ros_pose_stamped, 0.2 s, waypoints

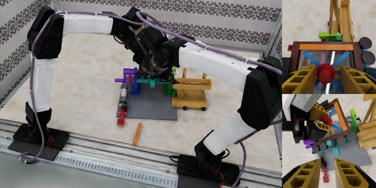R 233 -70 212, 63 24 -74, -8 -93 -37, 21. L 347 -50 158, 12 -66 -74, -98 -17 0, 39. Camera -433 -181 755, 69 17 -70, 23 -97 -1
right_pose: {position: {x: 0.2332, y: -0.0701, z: 0.2115}, orientation: {x: -0.928, y: 0.100, z: -0.319, w: 0.164}}
right_gripper: {position: 0.0210}
left_pose: {position: {x: 0.3471, y: -0.0500, z: 0.1576}, orientation: {x: 0.714, y: -0.600, z: 0.277, w: 0.230}}
left_gripper: {position: 0.0392}

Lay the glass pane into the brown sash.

right_pose: {position: {x: 0.2015, y: -0.0522, z: 0.1892}, orientation: {x: -0.949, y: 0.105, z: -0.271, w: 0.119}}
right_gripper: {position: 0.0220}
left_pose: {position: {x: 0.3503, y: -0.0459, z: 0.1625}, orientation: {x: 0.716, y: -0.596, z: 0.281, w: 0.231}}
left_gripper: {position: 0.0398}
